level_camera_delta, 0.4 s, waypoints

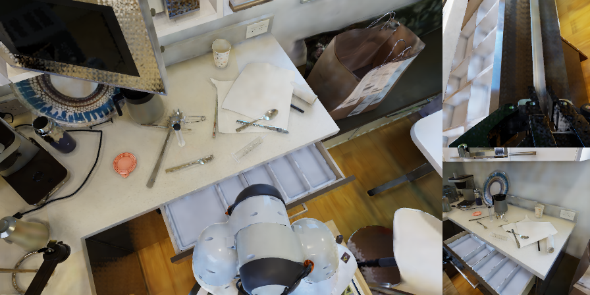R 74 1107 124, 45 42 79, 27 78 -57, 15. Camera 1030, 0 90 43, 100 0 0

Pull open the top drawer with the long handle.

R505500490496501499486
